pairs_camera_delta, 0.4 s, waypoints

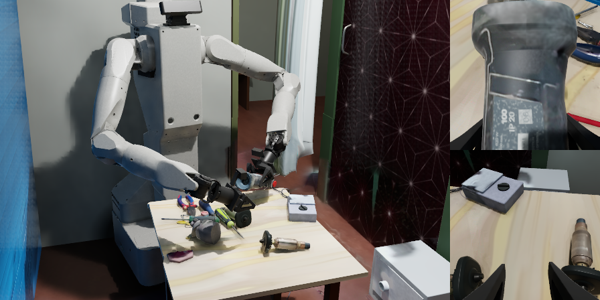R 86 188 1635, 80 32 50, 40 33 -85, 40. L 118 130 1908, -50 76 -42, -80 -21 56, 64. Camera 881, 0 -94 -34

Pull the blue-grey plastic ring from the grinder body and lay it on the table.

R: position x=-22 y=-37 z=+39 rotation rx=+0.9 ry=-10.6 rz=-5.3 grip=-40 | L: position x=+0 y=+0 z=+0 rotation rx=+0.1 ry=+0.0 rz=+0.0 grip=-41
